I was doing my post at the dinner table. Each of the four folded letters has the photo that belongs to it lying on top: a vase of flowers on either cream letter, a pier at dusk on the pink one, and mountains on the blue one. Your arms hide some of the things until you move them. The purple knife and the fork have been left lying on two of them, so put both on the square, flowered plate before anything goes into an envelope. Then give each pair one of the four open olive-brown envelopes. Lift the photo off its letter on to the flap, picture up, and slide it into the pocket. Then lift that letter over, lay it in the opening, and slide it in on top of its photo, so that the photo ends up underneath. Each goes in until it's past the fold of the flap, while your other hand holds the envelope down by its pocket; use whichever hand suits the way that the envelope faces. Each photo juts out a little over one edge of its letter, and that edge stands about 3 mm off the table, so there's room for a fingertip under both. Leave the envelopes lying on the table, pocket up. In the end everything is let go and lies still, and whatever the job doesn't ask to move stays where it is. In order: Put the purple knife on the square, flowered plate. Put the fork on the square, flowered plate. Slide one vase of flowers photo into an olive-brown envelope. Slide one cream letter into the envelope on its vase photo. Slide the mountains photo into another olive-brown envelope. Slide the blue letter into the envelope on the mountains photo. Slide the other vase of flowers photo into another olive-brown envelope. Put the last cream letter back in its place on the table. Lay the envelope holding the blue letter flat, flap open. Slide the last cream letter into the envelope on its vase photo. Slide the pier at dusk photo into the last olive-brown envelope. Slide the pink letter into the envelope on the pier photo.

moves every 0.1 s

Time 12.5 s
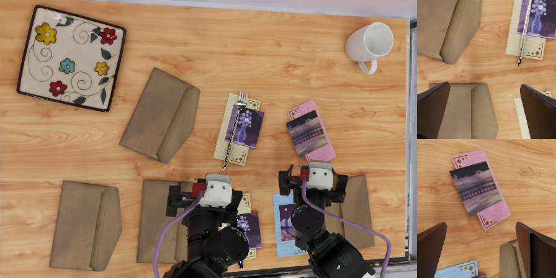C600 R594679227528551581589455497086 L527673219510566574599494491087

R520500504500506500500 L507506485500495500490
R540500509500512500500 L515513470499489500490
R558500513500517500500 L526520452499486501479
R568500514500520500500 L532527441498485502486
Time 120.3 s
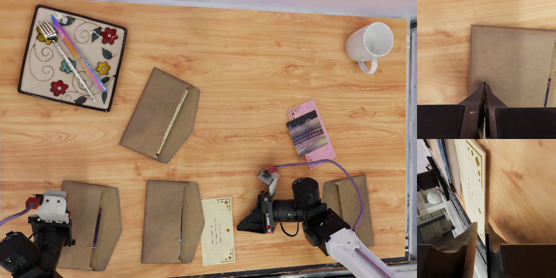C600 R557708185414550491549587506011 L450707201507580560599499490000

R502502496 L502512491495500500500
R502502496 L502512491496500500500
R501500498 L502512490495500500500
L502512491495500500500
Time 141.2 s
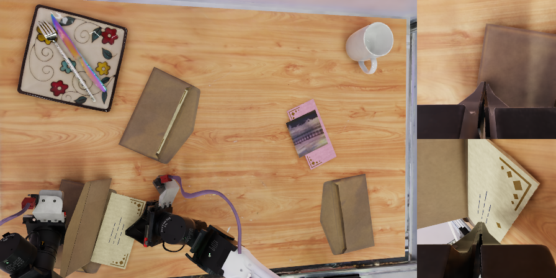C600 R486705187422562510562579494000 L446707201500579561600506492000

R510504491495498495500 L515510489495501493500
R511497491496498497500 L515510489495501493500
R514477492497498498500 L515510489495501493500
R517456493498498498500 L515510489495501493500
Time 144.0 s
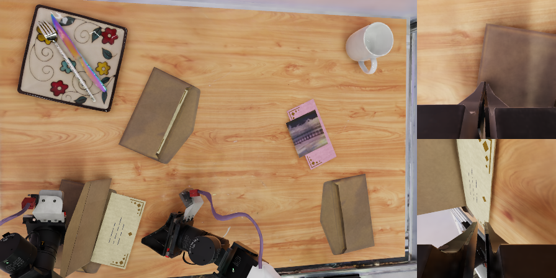C600 R496703182419555522554583487011 L446707201500579561600506492000

R488516501499503497500 L515510489495501493500
R495520498498503496500 L515510489495501493500
R500523496497503495500 L515510489495501493500
R501524496497503495500 L515510489495501493500
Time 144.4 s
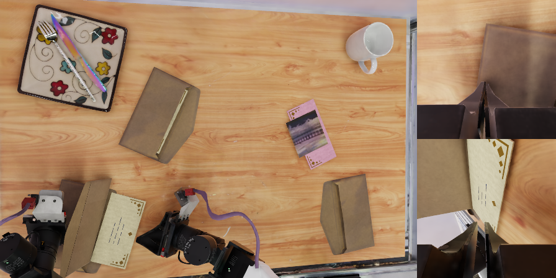C600 R494702183419554522553584488011 L446707201500579561600506492000

R500523496498503496500 L515509489495501493500
R500522496498503496500 L515510489495501493500
R500519496498502497500 L515510489495501493500
R500510498 L515510489495501493500
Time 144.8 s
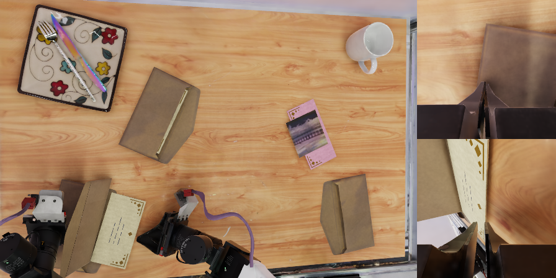C600 R494707182422558522556581485011 L446707201500579561600506492000

R500502501 L515510489495501493500
R500498502 L515510489495501493500
R500498502 L515510489495501493500
R500498501 L515510489495501493500
R500498501 L515510489495501493500
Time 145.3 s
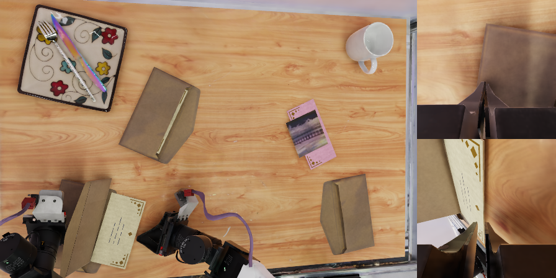C600 R494708182422558523556581485011 L446707201500579561600506492000

L515510489495501493500
L515510489495501493500
L515510489495501493500
L515510489495501493500
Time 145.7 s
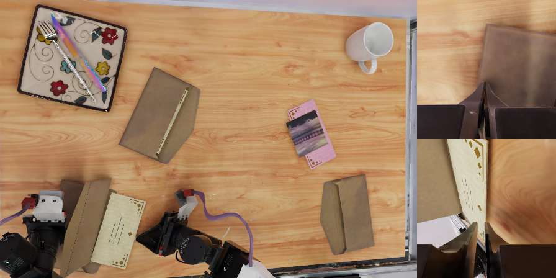C600 R494707182421557523555582485011 L446707201500579561600506492000

L515509489495501493500
R500506499 L515509489495501493500
R499510499500501500500 L515510489495501493500
R500516499 L515510489494501493500
R501523499499501498500 L515510489494501493500
R495521502 L515510489495501493500
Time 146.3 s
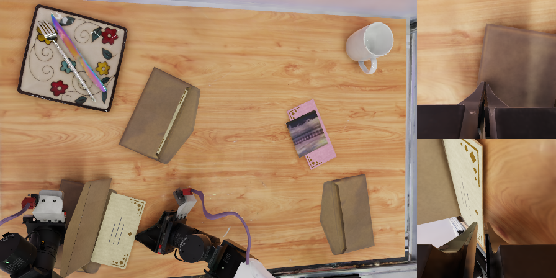C600 R493709182421556524554583485011 L446707201500579561600506492000

R487516504 L515510489495501493500
R487509504500501500489 L515510489494501493500
R490508502500501501489 L515510489494501493500
R497503498500500501494 L515510489495501493500
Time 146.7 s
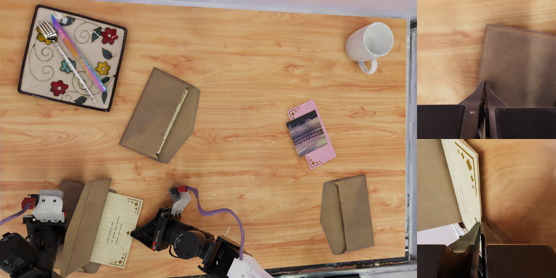C600 R489711184420554524552584485003 L446707201500579561600506492000

R499499497 L515510489495501493500
R505496495 L515510488494501493500
R511493494 L515510489494501493500
R511494494 L515510489495501493500
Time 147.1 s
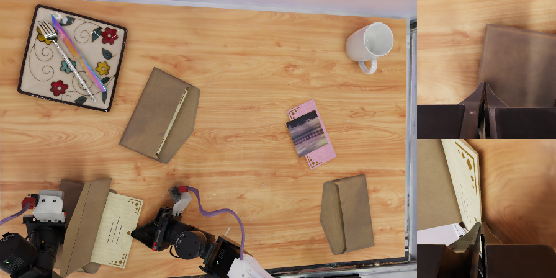C600 R490711184419554524552584485003 L446707201500579561600506492000

R509494494 L515510489494501493500
R504482497501500502497 L515510489494501493500
R501471498502500504497 L515510489495501493500
R510461494501499501497 L515510489495501493500
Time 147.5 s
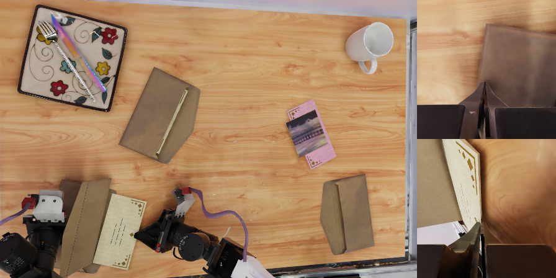C600 R492709183419553524551585485003 L446707201500579561600506492000

R516451490499497499497 L515510488494501493500
R520455490496492490497 L515510489495501493500
R520467491494486481497 L515510488494501493500
R506493497495486481497 L515510489494501493500
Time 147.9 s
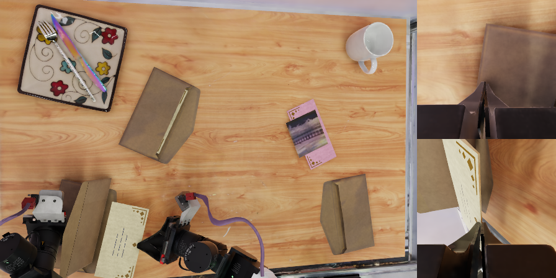C600 R493695182420557520556582487003 L446707201500579561600506492000

R494510505497490485497 L515510489494501493500
R491529503497493490497 L515510489495501493500
R491547499496495491498 L515510489495501493500
R494541497496496492498 L515510489494501493500
